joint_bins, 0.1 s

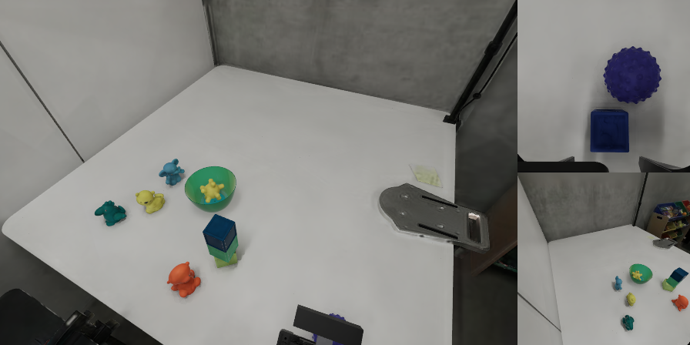R joints -54 131 85 -31 -24 -58, 288 -336 92, 45 7 -89, 13 -99 -1, 74. Camera 224 -302 668, 61 33 -72, 45 -89 -3

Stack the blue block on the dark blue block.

128 128 128 128 128 128 255
